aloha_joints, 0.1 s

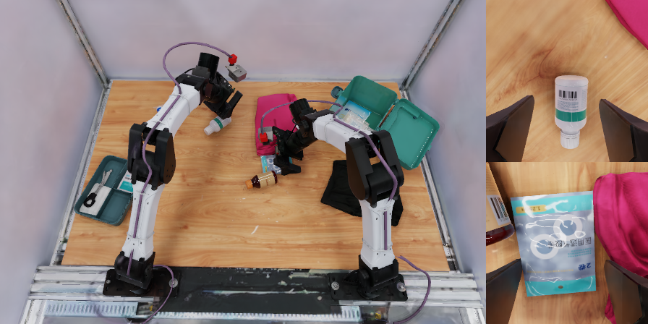R joints 21 123 88 -40 -32 -67, 391 -90 18, 0 57 -82, 100 3 2, 85. L joints -17 138 125 -40 14 26, 556 108 92, 48 -40 -78, -72 -69 -9, 69. Camera -170 18 979, 50 2 -87, 2 -100 -1
[-0.296, 2.402, 2.179, -0.696, 0.243, 0.460, 0.79, 0.367, 2.147, 1.530, -0.701, -0.559, -1.173, 0.98]

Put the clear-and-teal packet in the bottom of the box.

[-0.296, 2.402, 2.179, -0.696, 0.243, 0.460, 0.81, 0.368, 2.142, 1.509, -0.698, -0.552, -1.176, 0.94]
